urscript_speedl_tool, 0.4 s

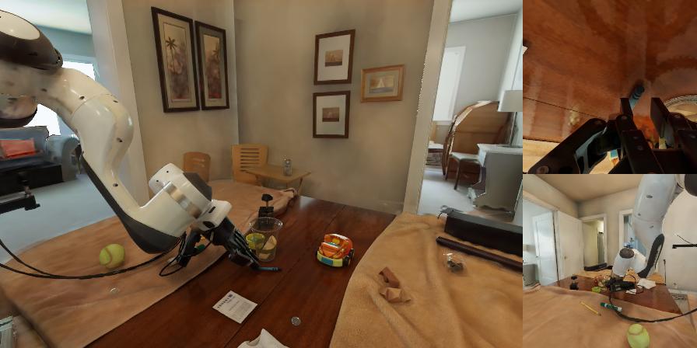R -23 420 610, 65 76 7, -11 0 99, 25. Camera 445, 0 27 96, 100 1 0

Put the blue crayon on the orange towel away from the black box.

speedl(in_tool([0.000, 0.000, -0.001, 0.00, 0.00, 0.00]), a=5)
rq_move(181)
